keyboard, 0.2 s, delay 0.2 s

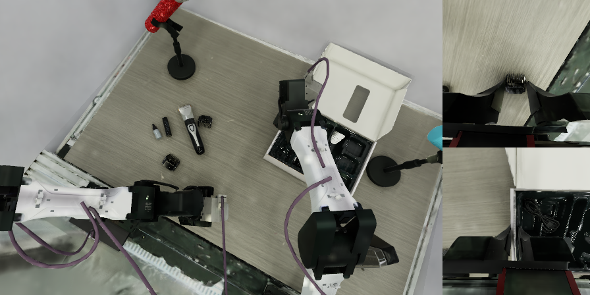R 205 719 278, 29 83 47, 86 -1 -51, 16. L -62 749 17, 60 80 -3, -5 0 -100, 52. Camera 770, -1 97 26, 100 1 0

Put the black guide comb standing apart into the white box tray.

R> x16 L> d1 r2 x12
